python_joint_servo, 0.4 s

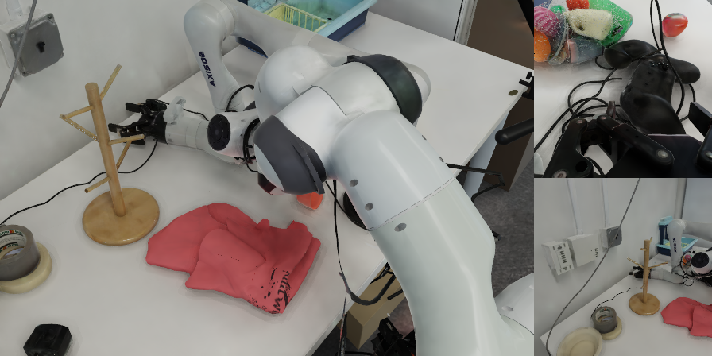R joints -1 56 -21 -89 -64 142 -53, 666 -356 58, 8 -80 -59, -99 -11 1, 87. Camera -79 414 974, 55 -47 -69, -65 -76 0
arm.servo_j([-0.012, 0.983, -0.373, -1.554, -1.113, 2.487, -0.930])
arm.gripper.move(0.087)

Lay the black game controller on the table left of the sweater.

arm.servo_j([-0.055, 1.053, -0.376, -1.478, -1.111, 2.513, -0.934])
